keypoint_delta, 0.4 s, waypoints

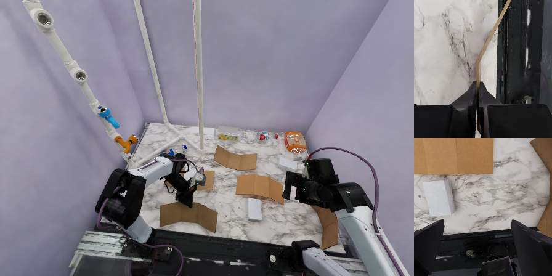R 366 640 288, 9 85 52, 97 3 -22, 89. L -57 756 301, 66 64 -39, -8 -45 -89, 3. Camera 851, 1 73 69, 100 -2 0

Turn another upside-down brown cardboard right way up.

R499500500501500500501499499 L497504490500497496499495487
